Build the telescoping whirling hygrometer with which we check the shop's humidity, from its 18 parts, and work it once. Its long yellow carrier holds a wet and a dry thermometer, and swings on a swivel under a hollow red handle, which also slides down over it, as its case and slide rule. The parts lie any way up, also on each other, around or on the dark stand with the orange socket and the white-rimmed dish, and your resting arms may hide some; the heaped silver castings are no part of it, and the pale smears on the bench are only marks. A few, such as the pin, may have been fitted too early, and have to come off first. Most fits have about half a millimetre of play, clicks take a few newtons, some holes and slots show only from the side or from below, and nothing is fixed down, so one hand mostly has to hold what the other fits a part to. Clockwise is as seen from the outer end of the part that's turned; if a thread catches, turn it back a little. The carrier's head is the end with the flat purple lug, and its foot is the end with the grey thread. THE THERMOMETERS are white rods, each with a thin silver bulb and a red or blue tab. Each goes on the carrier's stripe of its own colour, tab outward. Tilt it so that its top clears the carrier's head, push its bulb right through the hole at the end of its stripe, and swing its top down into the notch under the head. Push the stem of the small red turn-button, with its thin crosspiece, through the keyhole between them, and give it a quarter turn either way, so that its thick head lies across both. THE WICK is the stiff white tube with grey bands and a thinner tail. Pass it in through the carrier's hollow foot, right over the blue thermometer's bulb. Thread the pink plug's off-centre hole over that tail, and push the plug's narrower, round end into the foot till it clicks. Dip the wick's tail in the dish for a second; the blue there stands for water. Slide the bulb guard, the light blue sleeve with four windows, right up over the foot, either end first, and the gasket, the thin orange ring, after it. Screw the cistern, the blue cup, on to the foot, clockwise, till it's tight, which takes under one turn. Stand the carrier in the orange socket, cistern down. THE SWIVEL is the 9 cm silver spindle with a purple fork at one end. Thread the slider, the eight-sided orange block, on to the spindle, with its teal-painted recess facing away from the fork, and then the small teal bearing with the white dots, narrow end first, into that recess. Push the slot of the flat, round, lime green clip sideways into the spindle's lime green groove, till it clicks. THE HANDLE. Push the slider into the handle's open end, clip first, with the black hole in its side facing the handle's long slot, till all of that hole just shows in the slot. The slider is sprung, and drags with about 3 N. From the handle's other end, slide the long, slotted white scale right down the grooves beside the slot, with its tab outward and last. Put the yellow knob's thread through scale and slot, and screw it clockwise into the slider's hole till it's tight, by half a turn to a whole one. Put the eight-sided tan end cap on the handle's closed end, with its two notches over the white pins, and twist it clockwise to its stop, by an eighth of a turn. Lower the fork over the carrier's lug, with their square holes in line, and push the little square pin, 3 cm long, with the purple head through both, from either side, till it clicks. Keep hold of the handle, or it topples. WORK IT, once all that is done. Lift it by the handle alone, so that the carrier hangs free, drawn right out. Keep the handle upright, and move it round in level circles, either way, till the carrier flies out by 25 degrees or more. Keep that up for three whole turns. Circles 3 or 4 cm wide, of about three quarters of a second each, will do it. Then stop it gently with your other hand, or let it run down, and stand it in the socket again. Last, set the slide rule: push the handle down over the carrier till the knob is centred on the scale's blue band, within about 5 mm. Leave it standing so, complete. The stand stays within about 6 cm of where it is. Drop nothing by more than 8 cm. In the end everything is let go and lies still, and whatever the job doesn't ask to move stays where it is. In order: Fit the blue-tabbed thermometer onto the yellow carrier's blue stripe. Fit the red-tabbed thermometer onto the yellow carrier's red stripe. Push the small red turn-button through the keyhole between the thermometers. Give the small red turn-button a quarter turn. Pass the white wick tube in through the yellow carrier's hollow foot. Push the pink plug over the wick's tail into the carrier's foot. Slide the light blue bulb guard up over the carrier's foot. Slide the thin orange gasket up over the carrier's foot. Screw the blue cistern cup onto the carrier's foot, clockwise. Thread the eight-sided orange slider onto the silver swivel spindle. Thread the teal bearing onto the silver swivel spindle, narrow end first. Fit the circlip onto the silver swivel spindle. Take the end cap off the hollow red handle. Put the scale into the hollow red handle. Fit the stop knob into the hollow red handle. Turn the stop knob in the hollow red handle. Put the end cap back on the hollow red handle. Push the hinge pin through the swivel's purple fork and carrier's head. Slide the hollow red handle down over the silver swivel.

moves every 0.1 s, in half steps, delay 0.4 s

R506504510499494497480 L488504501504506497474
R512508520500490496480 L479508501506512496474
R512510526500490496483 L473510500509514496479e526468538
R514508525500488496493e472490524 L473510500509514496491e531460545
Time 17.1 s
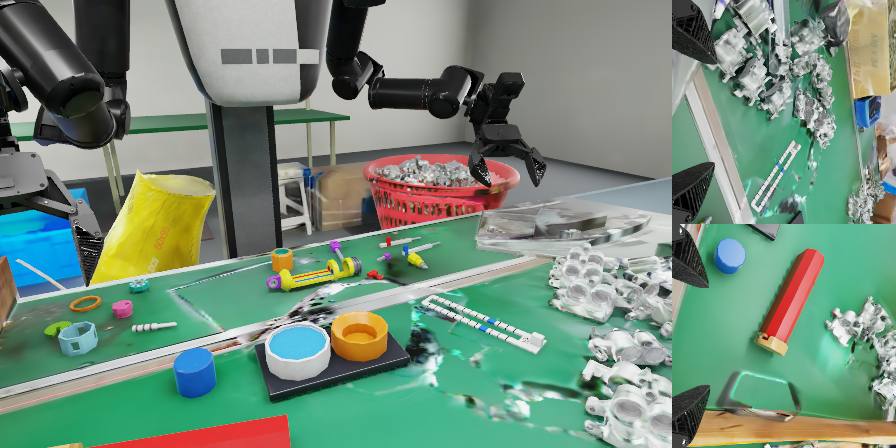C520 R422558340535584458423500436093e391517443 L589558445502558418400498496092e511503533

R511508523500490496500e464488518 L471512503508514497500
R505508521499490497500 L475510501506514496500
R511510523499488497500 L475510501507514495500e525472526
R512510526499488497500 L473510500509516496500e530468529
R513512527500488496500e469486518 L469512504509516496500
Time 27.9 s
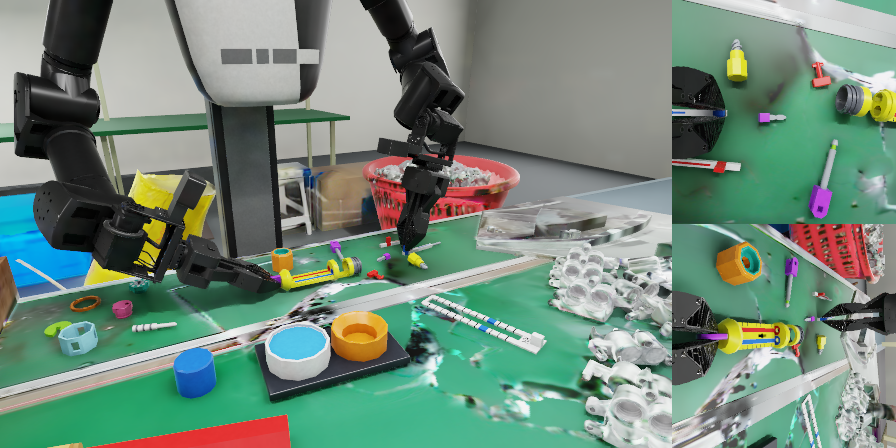C520 R473588411578550537541502409006e377511444 L535589448474596485449499586004e549490535

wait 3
L495472497501500503497
L490444493500500504497
L468426475501506516497
L448426465504508527496
L445426450504508527496
L440426445504510527496
L435432447504510527496
L435440447504508522496
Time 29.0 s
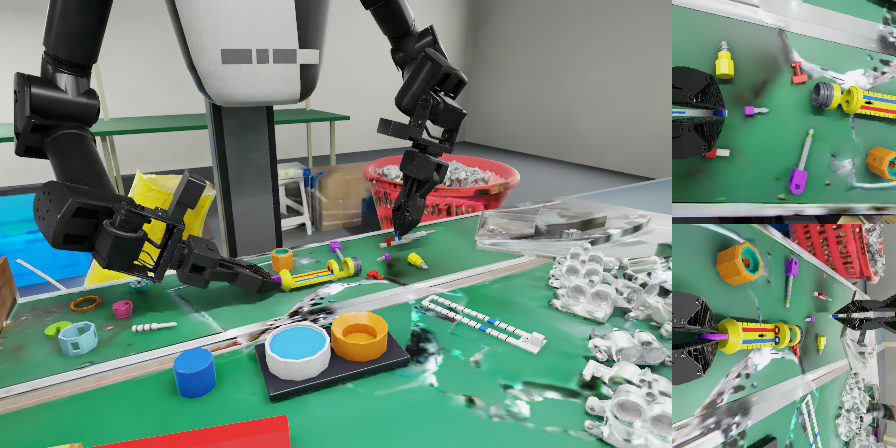C520 R473588411578550537541502409006e377511444 L528576445463592489451490587004e551491532

L438450453504506518496
L442458460504506515496
L445466463504506513496
L445470463504506511496e521514432
L443478462503504508496e521510432
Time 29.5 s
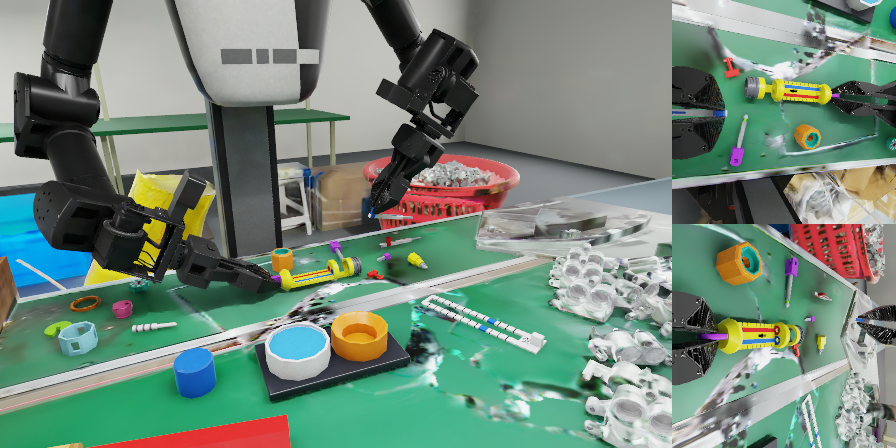C520 R473588411578550537541502409006e377511444 L514561434444583498461475589005e554499518

L446484464503504504496
L438490462
L436494463498502504496
L437502466494502504496e486516457
L439510465489500499496e484514465
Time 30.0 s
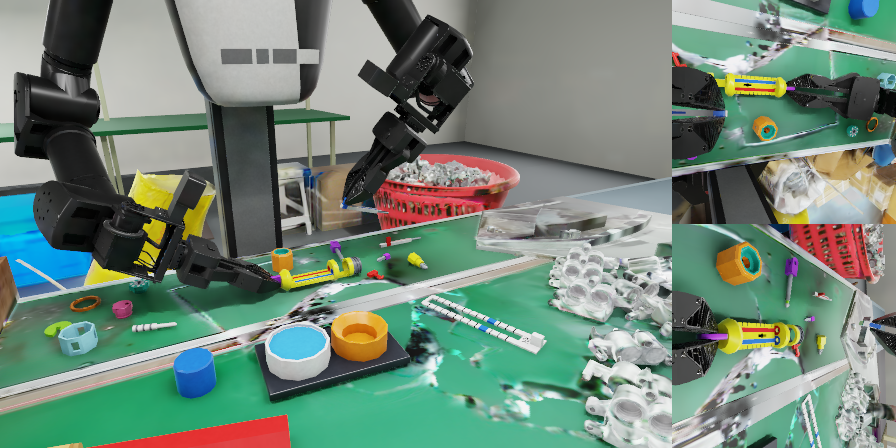C520 R473588411578550537541502409006e377511444 L500555425437578503465469588005e556505503

L444520469487498495496
L440524472484498496496
L442532477479496496496
L444536478475496496496
L462524495487498500496
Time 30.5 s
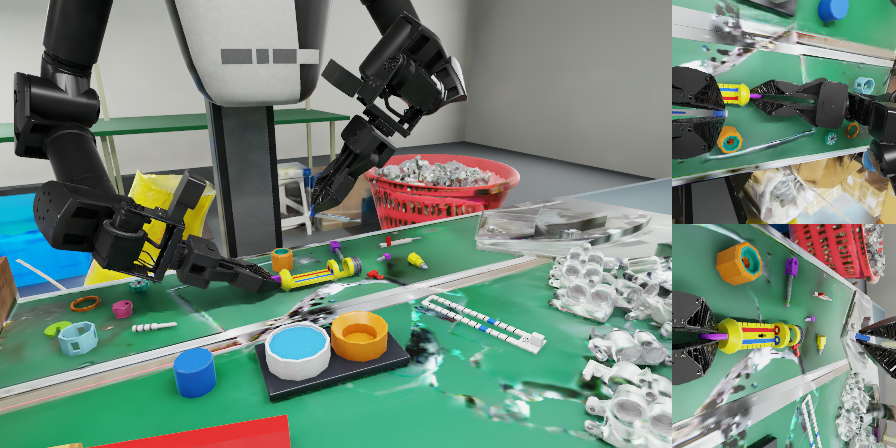C520 R473588411578550537541502409006e377511444 L486556415438579497464476590005e551510493

L473526500491500500496
L479532489487498498496
L475534496489498499496
L482520500
L490518502
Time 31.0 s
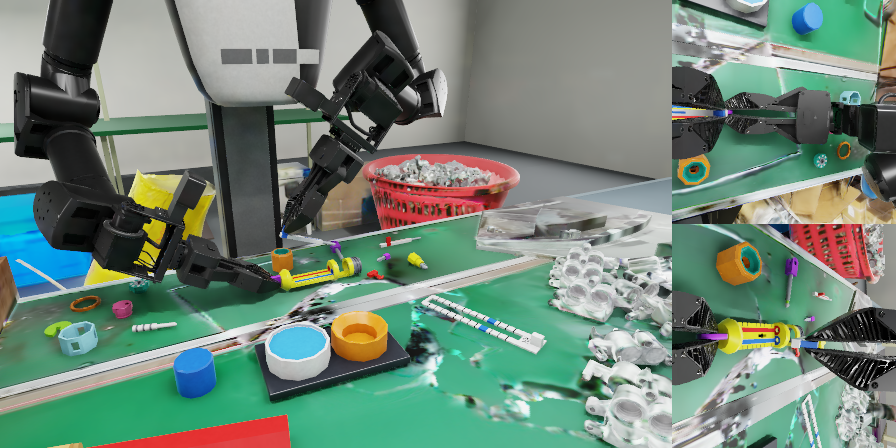C520 R473588411578550537541502409006e377511444 L476563409441579481461493592005e543513497

L496518498
L496520503
L497516501
L496512500
L496510500
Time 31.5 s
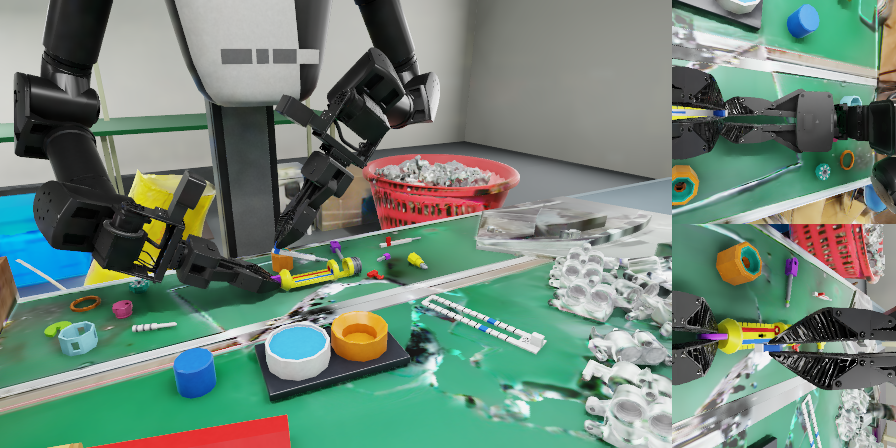C520 R473588411578550537541502409006e377511444 L473570408442578477460498592005e540514500

L496510500
L497512501
L497510501
L497504501
hold
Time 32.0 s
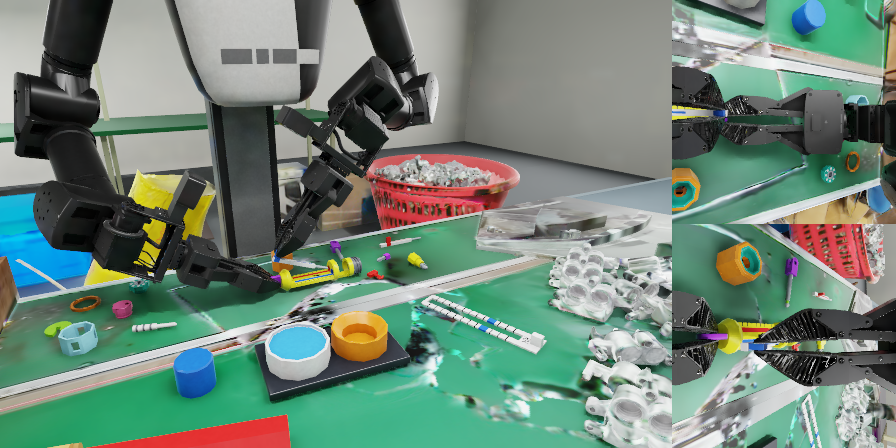C520 R473588411578550537541502409006e377511444 L473573408442578477460497592005e540514500

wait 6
L509502504
L521506508
L531512514503500499496
L533516514
L529520513504500491496
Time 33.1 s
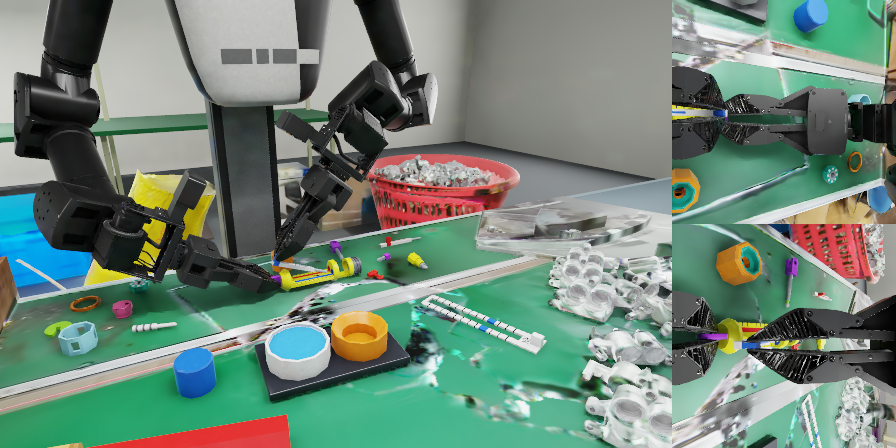C520 R473588411578550537541502409006e377511444 L473574408441578477460497592005e540514501

L528524512507500486496
L508520506509502482496
L501520503510502476496
L492510498505502485496
L492510498506502487496
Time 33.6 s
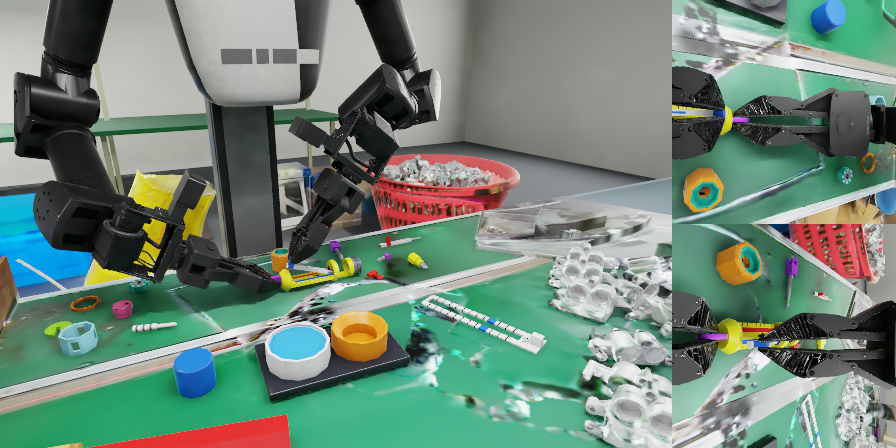C520 R473588411578550537541502409006e377511444 L479578411445581479460496591005e542513501

L496512500507500486496
L494512499505502485496
L496508500504502491496
L496508500505502489496
L496510500507500486496
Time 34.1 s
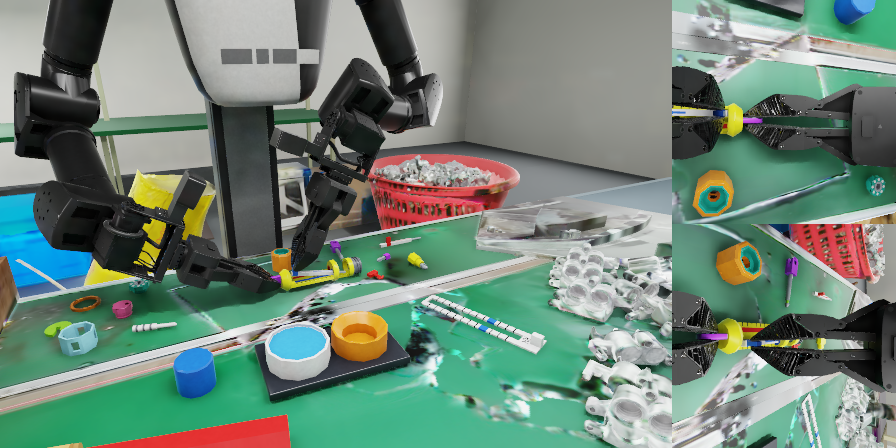C520 R473588411578550537541502409006e377511444 L480582411459590485459496591005e540515493

L496512500508502484496
L496508500505502489496
L498504499e487504494
Le491504504
hold
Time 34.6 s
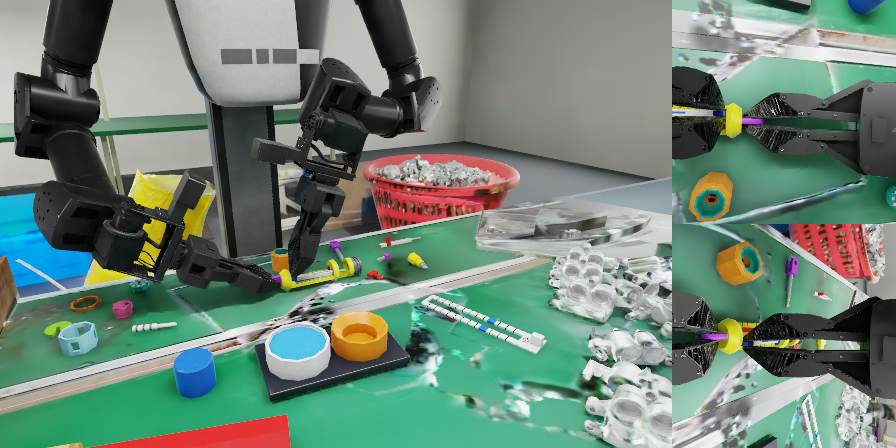C520 R473588411578550537541503409006e377511444 L479584411469595490459496591005e538516485

hold
hold
L498500499500500500514
L498500499500500500506
hold
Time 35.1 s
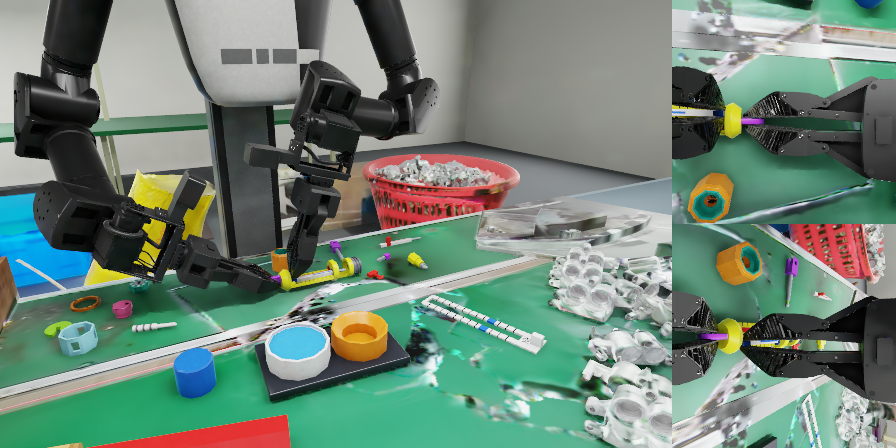C520 R473588411578550537541502409006e377511444 L479584411471595491459496591004e536517482

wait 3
L499494502
L501488503
L513466506
L524446510501502503500
L545450518504502506500e539486524
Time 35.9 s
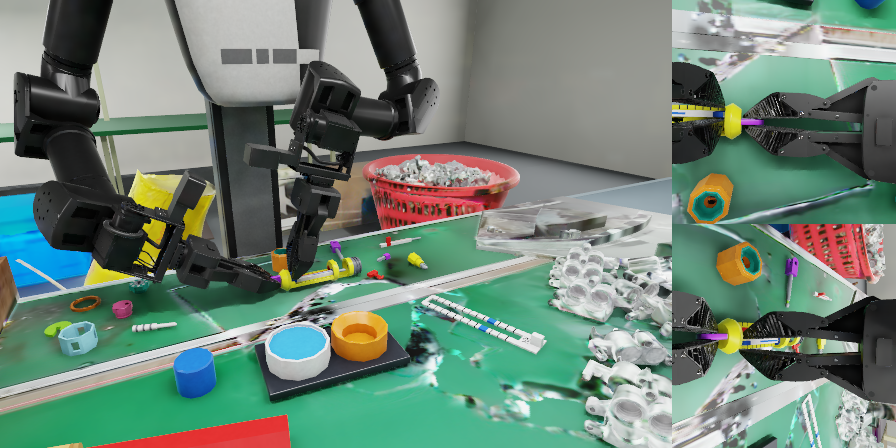C520 R473588411578550537541502409006e377511444 L479584411471595491459496591010e537516482

L557458524506504510500e545482540
L564468532508502511505
L564470532508502511505
L563480539505500507500
L564486541503498504500
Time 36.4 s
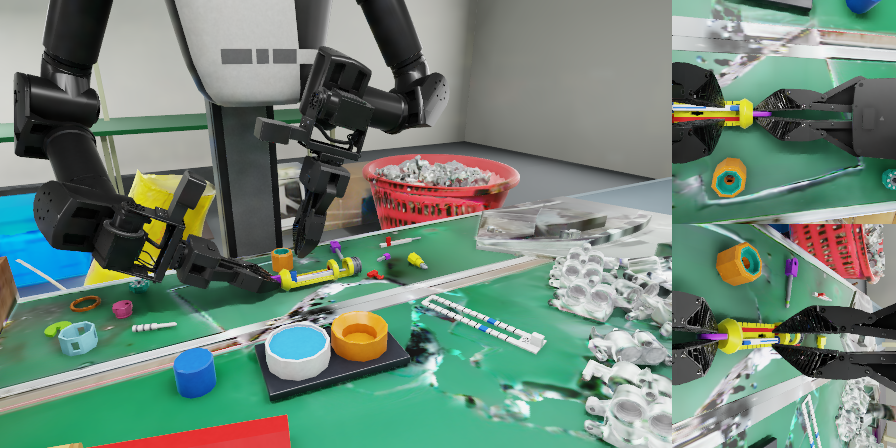C520 R473588411578550537541503409006e377511444 L484574416465594496463490592010e544514485

L558498549502496501505
L558504549499496497505
L553512556497496496500
L553516556496494494500
L551518559497494492505
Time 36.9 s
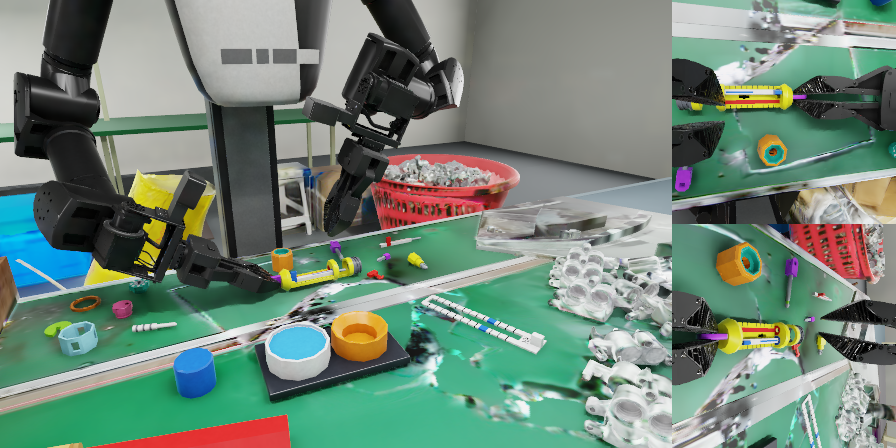C520 R473588411578550537541503409006e377511444 L498569425458591500464484592015e554507499

L548520556497496492505
L548522556496496491500
L550522556496496491500
L550520561497498492500
L552518557496500489500
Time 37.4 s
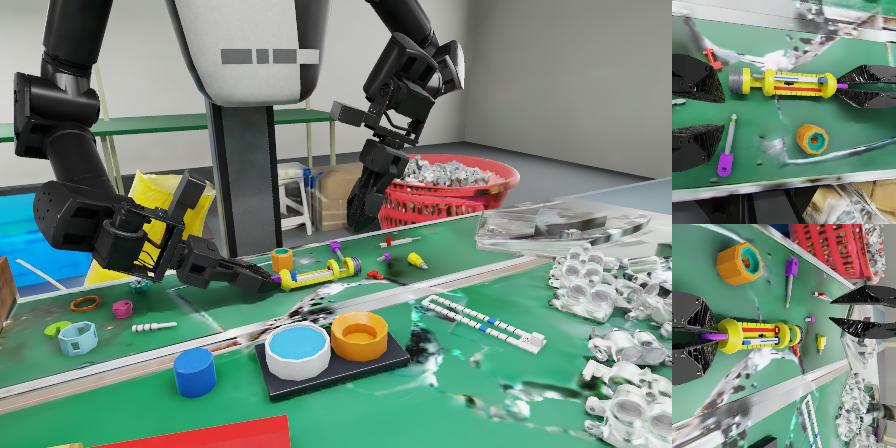C520 R473588411578550537541502409006e377511444 L508573438462592495460488591022e559496517

L550516552496500489500
L540512545499502493500
L536508536499502493500
L526506520
L521504517
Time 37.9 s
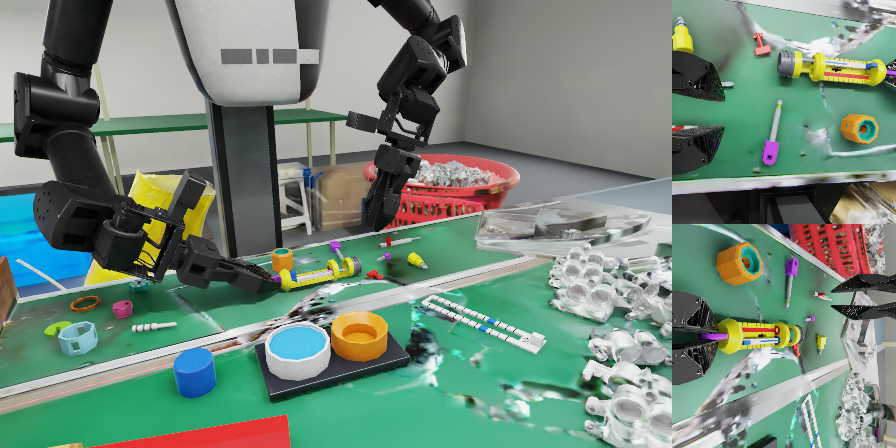C520 R473588411578550537541502409006e377511444 L519578451469594489458496590023e562482530

L521504515499502497500
L525504517
L519504516500502496500
L517504511
L513502509
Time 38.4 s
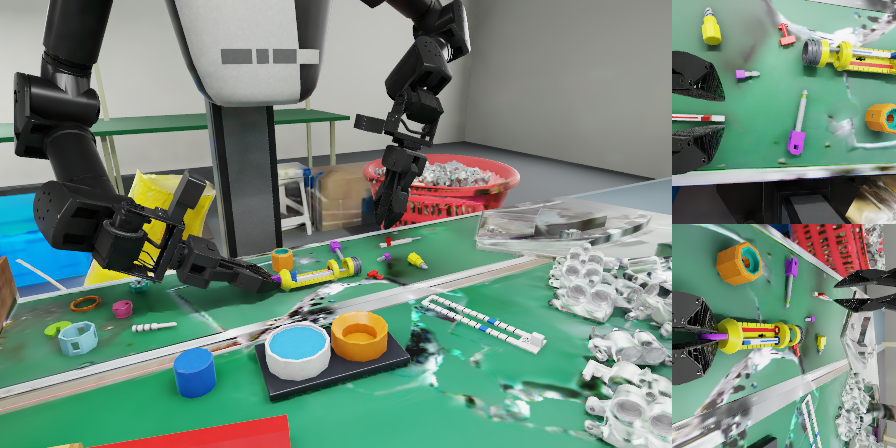C520 R473588411578550537541502409006e377511444 L524579457471595489458498591023e564475534

L516502508
L515502510499502497500
L513502509
L511502505
L508502502
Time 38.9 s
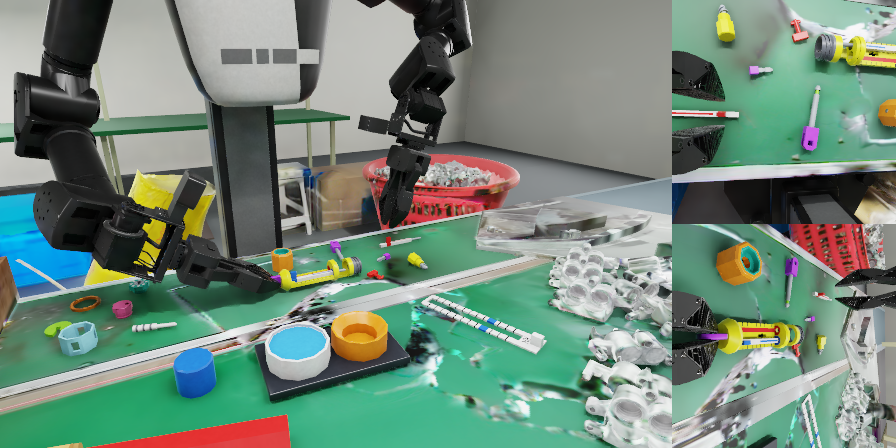C520 R473588411578550537541502409006e377511444 L527580460472595489459499591023e564471535

L504500500
L504500500
L504500500
hold
hold
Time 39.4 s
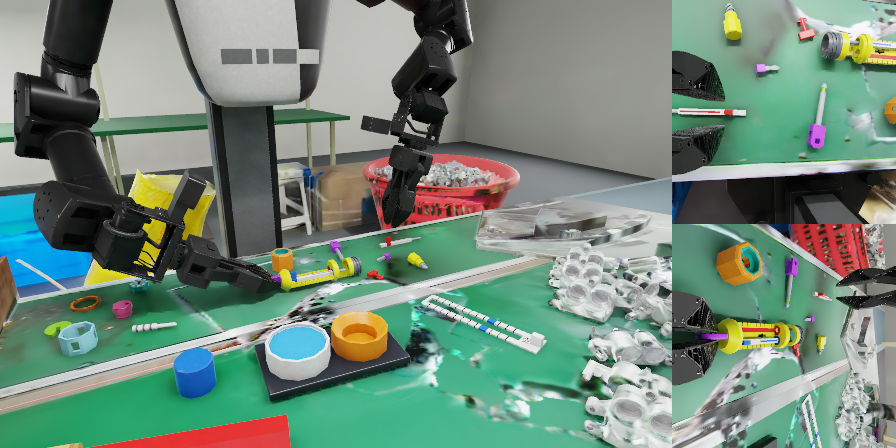C520 R473588411578550537541502409006e377511444 L528580461473596489459499591023e564470536

hold
L499514497
L497526496
L496520498
L495516497
L496516496
L495518497
L496512498
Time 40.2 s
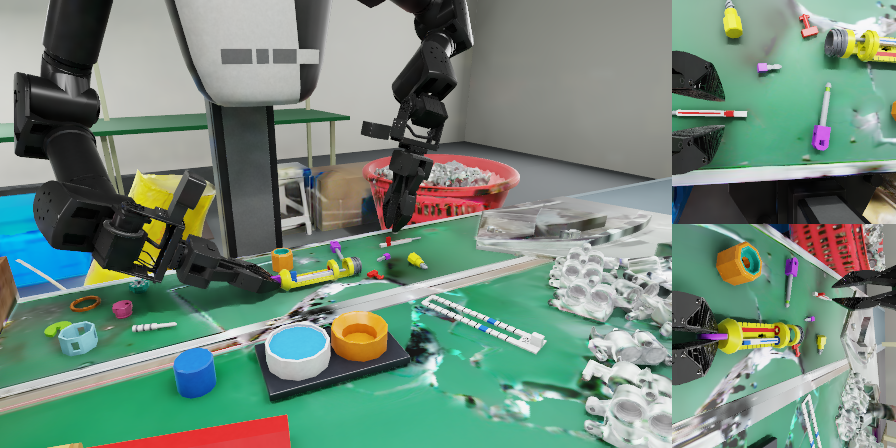C520 R473588411578550537541502409006e377511444 L529583461473596489460499592023e564472535

L496510498
L497510496
L495510497
L495510497
L496510498
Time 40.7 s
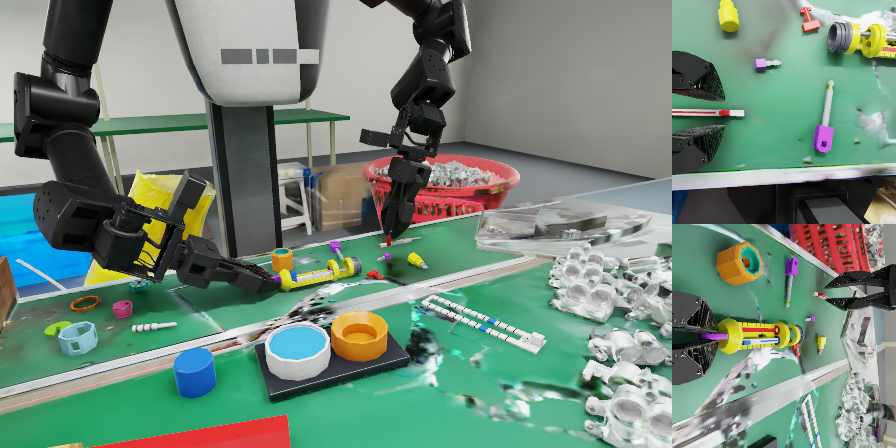C520 R473588411578550537541502409006e377511444 L528586460473596489460499592023e563474534

L498506499500500500491
L499502497500500500491
L496500498500500500493
L498500499
hold
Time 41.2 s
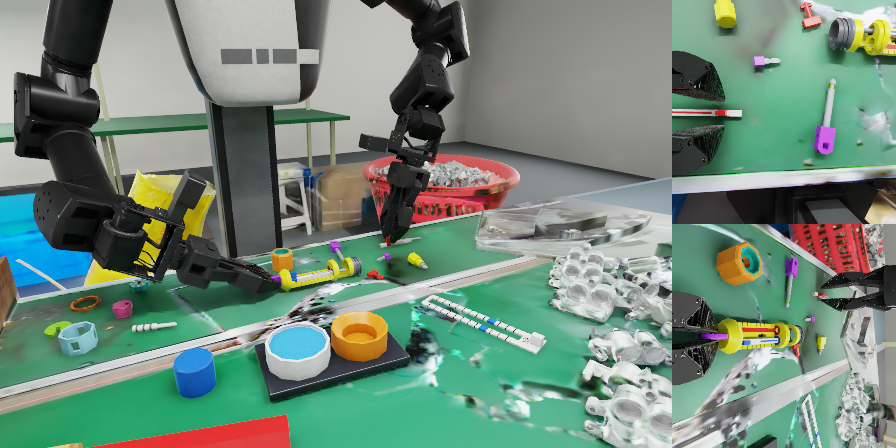C520 R473588411578550537541502409006e377511444 L528589460473596489460499592022e563476534

hold
hold
L498500499500500500486
L498500499500500500486
L500500500500500500492
hold
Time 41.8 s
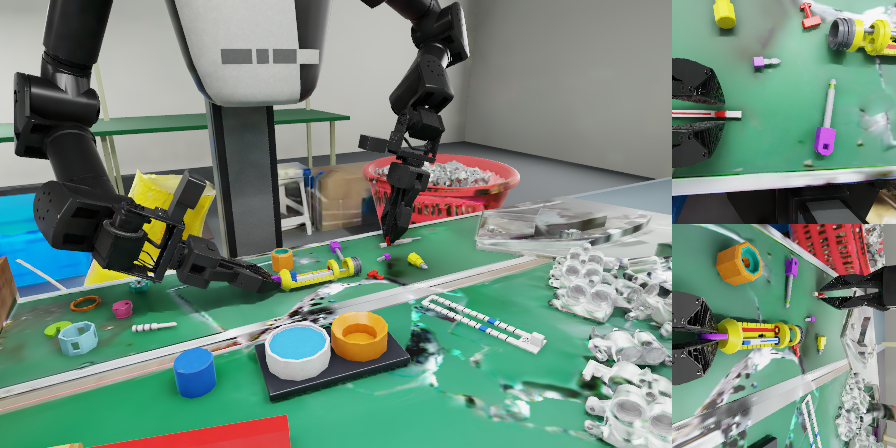C520 R473588411578550537541502409006e377511444 L528589460473596489460500592015e562476534

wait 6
L493470496498500504497
L488440492497500505497
L474422471493498514497
L458420459493498523497
L451422446492498525497
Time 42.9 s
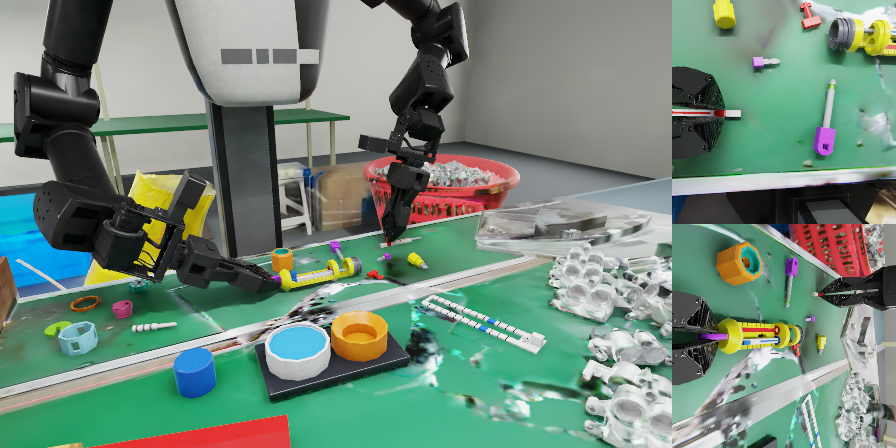C520 R473588411578550537541502409006e377511444 L527587460472595489460499591004e563476534

L446426439489496526497
L447444440491494522497
L455460448496494516497
L453470452497496514497
L446472451497496514497
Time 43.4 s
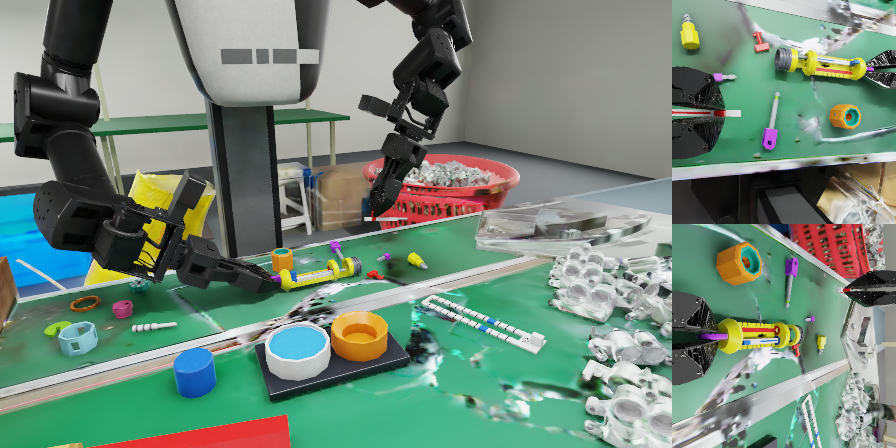C520 R473588411578550537541502409006e377511444 L517569452456589484459496591004e563473535

L446478451498496513497
L443478449498496513497
L443482449499496511496
L443486449497498510496
L441494448498500508496
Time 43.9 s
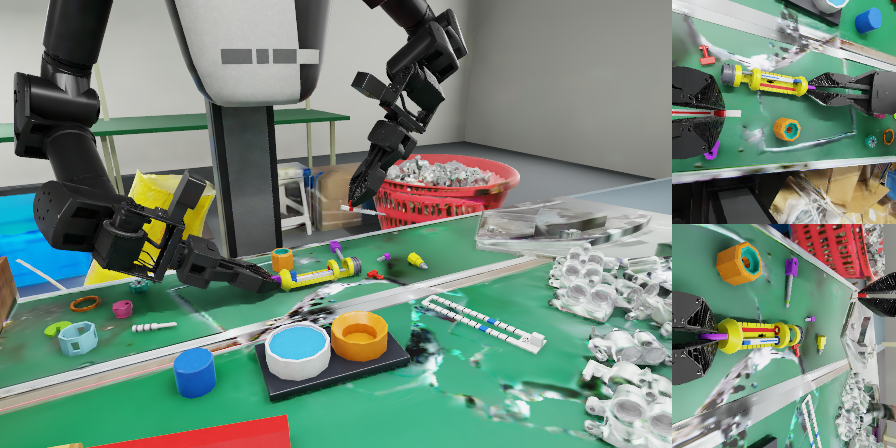C520 R473588411578550537541502409006e377511444 L504560438445581479455492589005e559485530

L445504450499498506496
L444508452
L445514454497502501496
L445522454495508497496
L447530458494510495496
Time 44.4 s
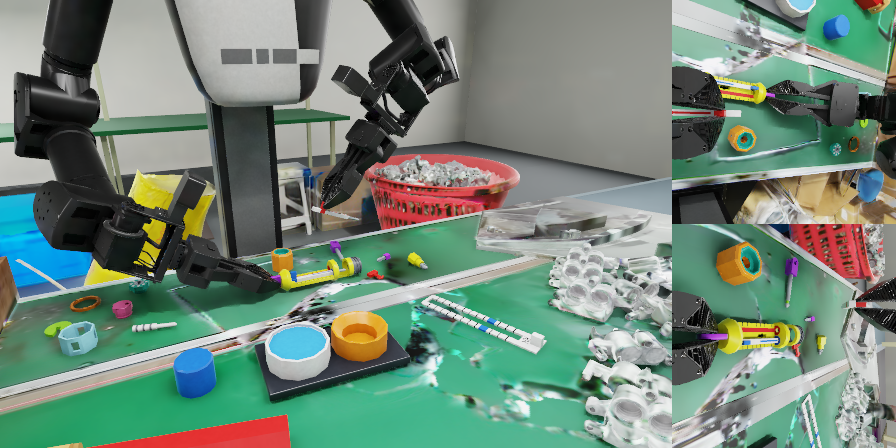C520 R473588411578550537541502409006e377511444 L490558426440576477453489588005e554499519

L468520475497506496496
L476524486497506496496
L481534484496506494496
L479536485496506494496
L486520488
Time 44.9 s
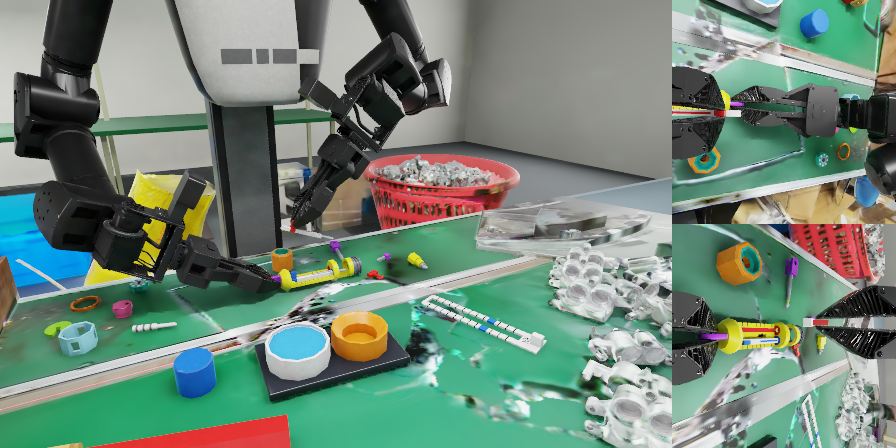C520 R473588411578550537541502409006e377511444 L478563416440577477457493590005e549508507

L493518496
L497522496
L500524500
L497518501
L497514501
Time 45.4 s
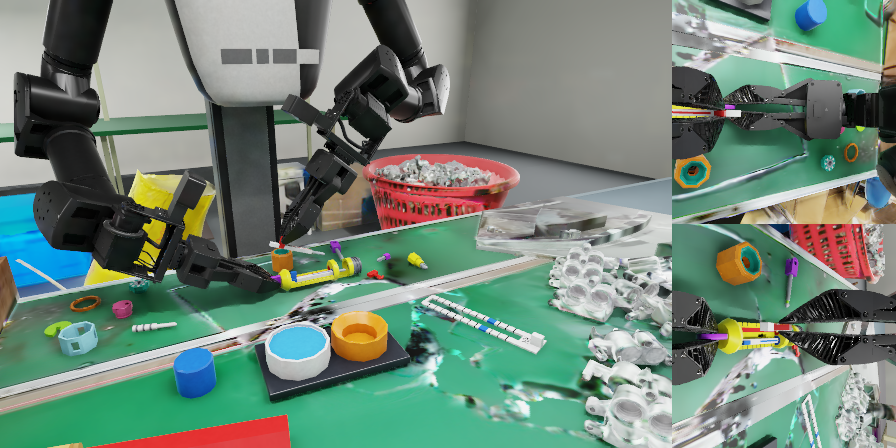C520 R473588411578550537541502409006e377511444 L475569413442578477460497591005e546510502

L497512501
L499514502
L500514500
L500512500
L498508499
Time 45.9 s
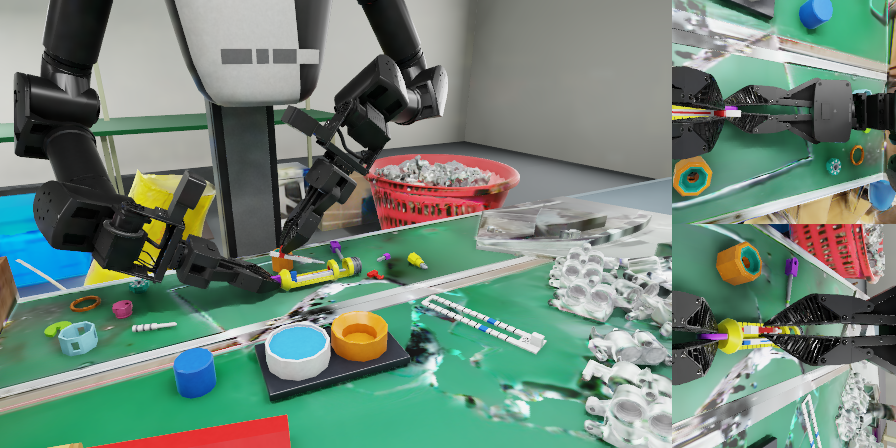C520 R473588411578550537541502409006e377511444 L475573413442578477460497591005e546511503

L498504499
hold
hold
hold
L509504504
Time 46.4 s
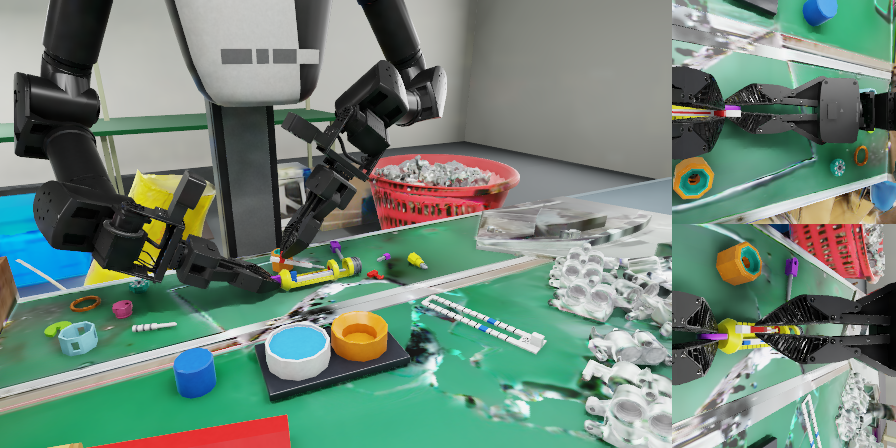C520 R473588411578550537541502409006e377511444 L475575413442578477460497591005e546511503

L517506511498502499496
L530514515
L535516515502500496496
L533520514504500491496
L526520511506500487496
L513512506504500493496
L502508501505500487496
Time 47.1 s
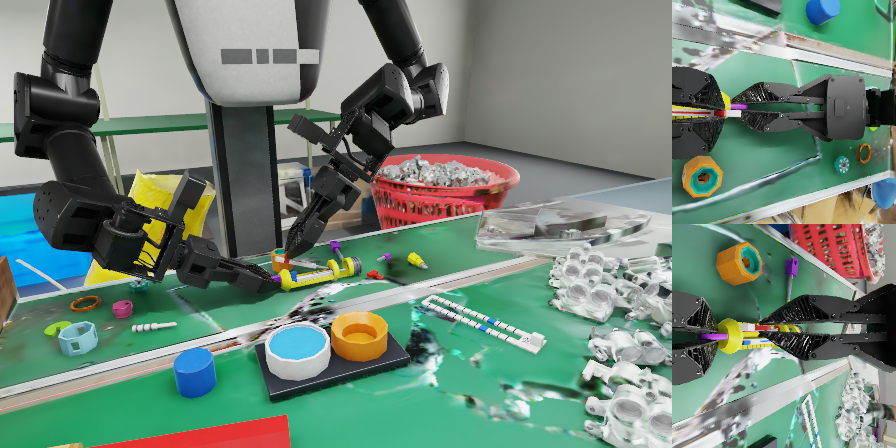C520 R473588411578550537541502409006e377511444 L479577415442578477460498592005e547510505

L497514501509500478496
L494508499507502486496
L494506499506502487496
L496510498506500483496
L492508498506502483496
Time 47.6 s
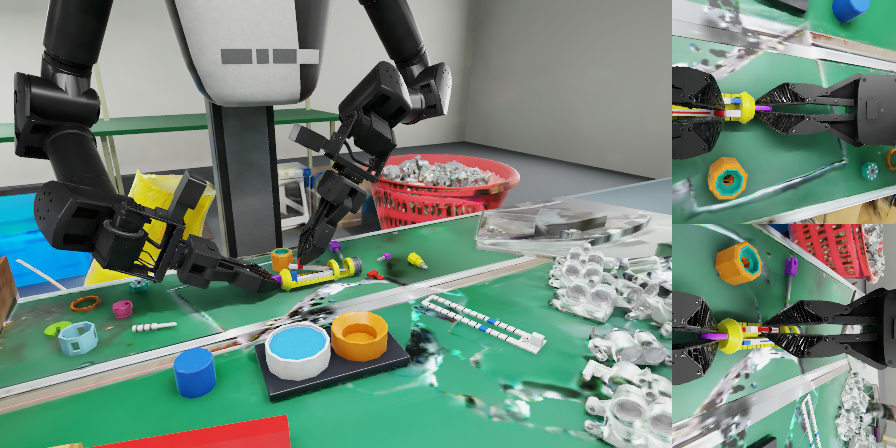C520 R473588411579550537541502409006e377511444 L482581416453587481459498591005e547510501

L494508499508502484496
L495510497509500482496
L495508497506500483496
L494504499502502492496
Le491504500
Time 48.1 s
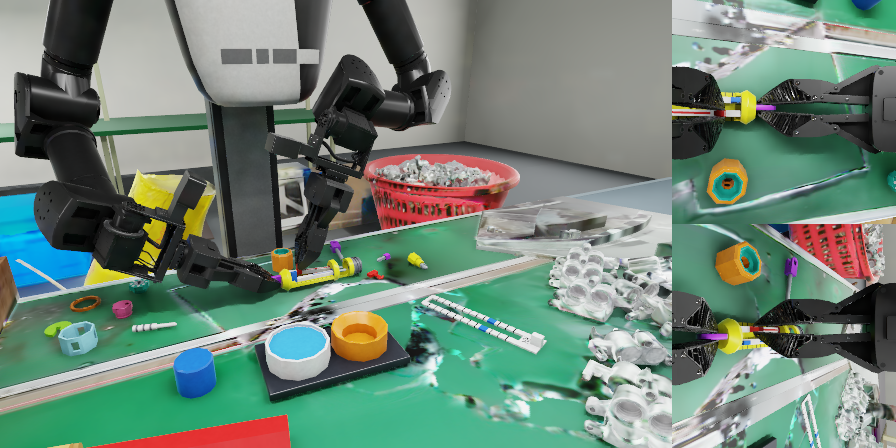C520 R473588411579550537541502409006e377511444 L481583416466593487459497591005e544513491

hold
hold
hold
hold
L500500500500500500514
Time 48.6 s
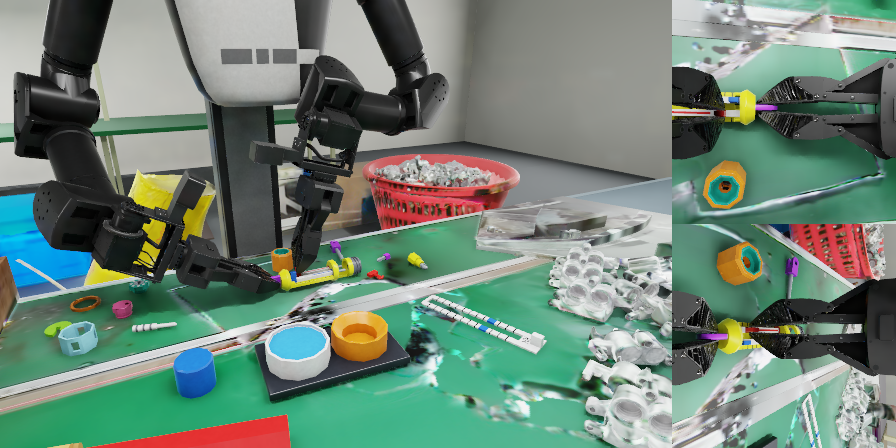C520 R473588411578550537541502409006e377511444 L481584416472596490459498591005e542515484

L500500500500500500506
hold
hold
hold
hold
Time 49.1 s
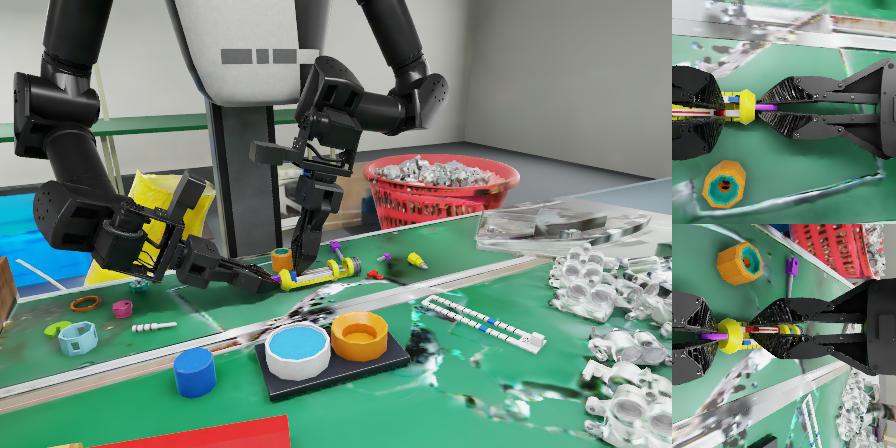C520 R473588411578550537541502409006e377511444 L480584416472596490459498591011e541515484

hold
hold
L502486501502500510500
L501474503504500518500
L520460501505498525500
L527452500506496532500
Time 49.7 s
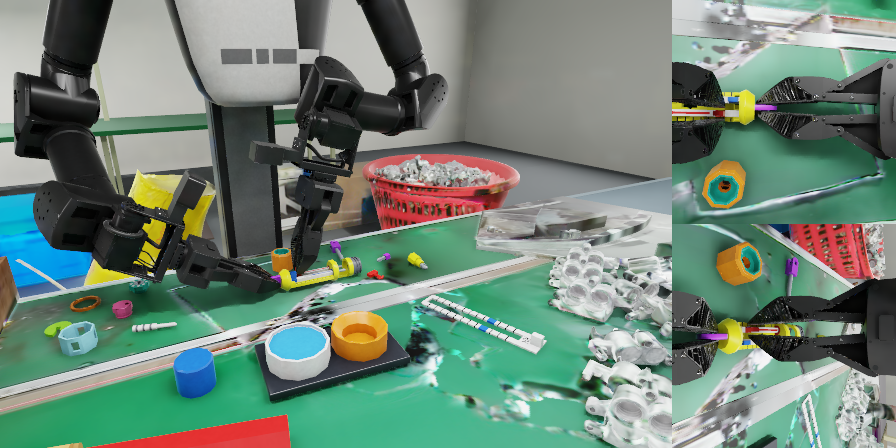C520 R473588411578550537541502409006e377511444 L481584416472596490459498591010e542515485

L551452492498482526505
L564456488491472518505
L542476497494482508500
L521494499497494501500
hold
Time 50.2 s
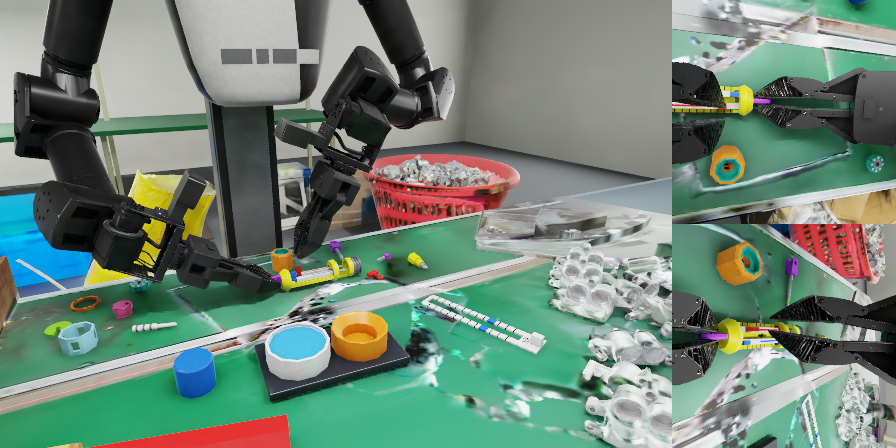C520 R473588411578550537541502409006e377511444 L484575416451587492458485590011e546512493

hold
hold
hold
hold
hold
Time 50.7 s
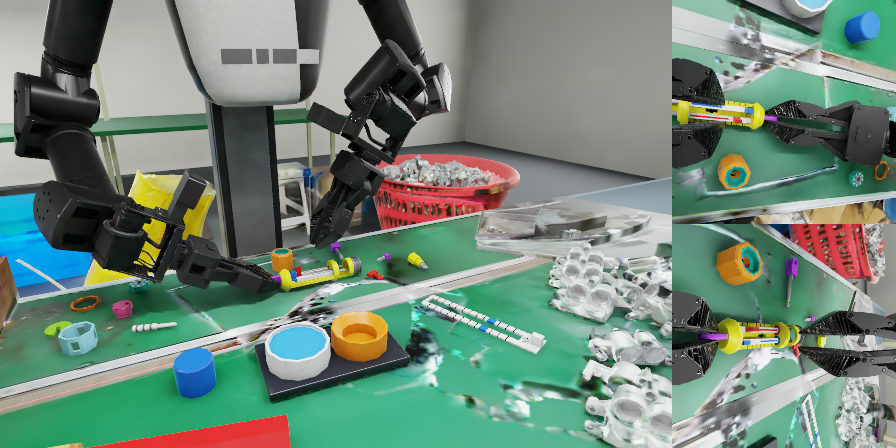C520 R473588411578550537541502409006e377511444 L489572416449585485452486587014e549509500

Le526490484
Le548478471
L505498498e558470464
Le558466460
L509502500e562460457
L516504499501500494500e565454452
L518504500501498494500e565448450
L514504503e566442448
L511504505e570432441
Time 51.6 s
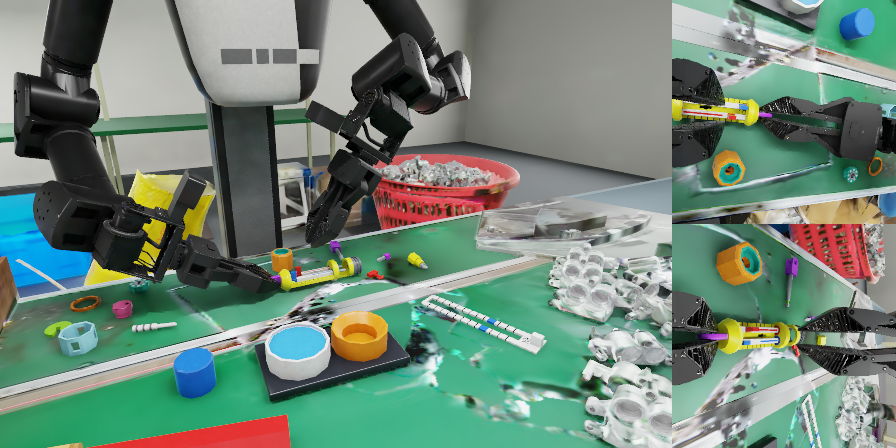C520 R473588411578550537541502409006e377511444 L487571416447583486453485587014e557505495

L510502503e574422432
L513502502e569418430
L518504505502496496500
L522504505503494495500
L515504505504494497500e530462472
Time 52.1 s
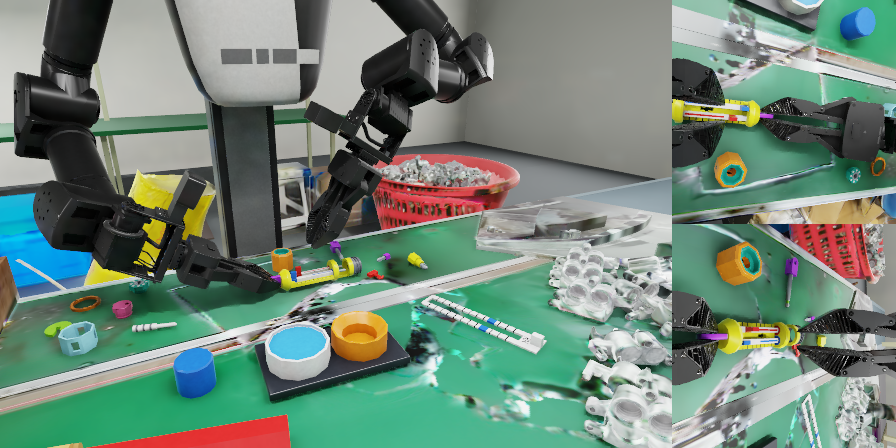C520 R473588411578550537541502409006e377511444 L487571415447584486454486588014e567498487

L511500505503494499500e528462471
L521504504504494496500
L517502506504492497500
L513500505504492497500
L508500506503496499500
